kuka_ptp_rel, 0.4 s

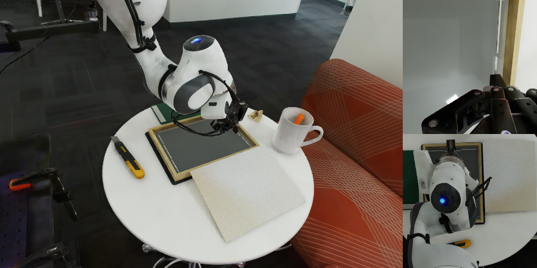R joints 13 50 -6 -104 -4 182 101, 730 99 24, 46 2 -89, 89 5 46, 1. Camera 326 -390 551, 37 64 -67, 90 -43 9

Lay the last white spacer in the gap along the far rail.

PTP_REL {A1 0.08, A2 -0.03, A3 -0.10, A4 -0.17, A5 -0.03, A6 0.46, A7 0.03}
GRIP(16.2)
